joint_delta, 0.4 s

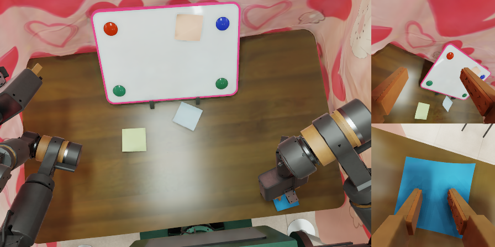R joints 24 121 80 114 38 35 142, 138 -274 17, -47 -16 -87, -32 95 0, 25. L joints -143 -99 111 -139 -6 143 -58, 480 346 372, 73 -19 -65, 21 -84 49, 53. Camera 199 24 1132, 17 -2 -98, -11 -99 0

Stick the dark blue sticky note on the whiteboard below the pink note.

R500500505503505495504501 L500500500500500500500499
